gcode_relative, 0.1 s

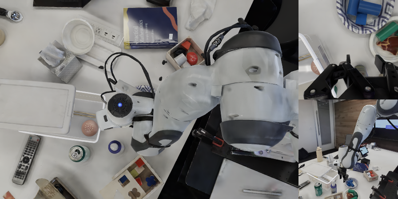R 491 156 128, 2 1 -100, -99 12 -2, 54. Camera 355 257 1264, 7 -19 -98, -93 -38 0

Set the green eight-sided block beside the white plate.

G91 G1 X-9.1 Y-1.7 Z-3.0 A-0.2 B0.1 C4.3 S54.2
